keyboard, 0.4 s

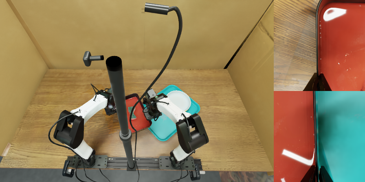R 64 892 415, -19 98 7, 92 15 36, 3. L -150 881 457, 7 98 18, 92 -14 38, 2. Camera 994, -1 82 57, 100 2 0

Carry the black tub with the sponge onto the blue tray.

R> d53 f2 w11 q5 x3 L> d50 f2 s7 q5 x2
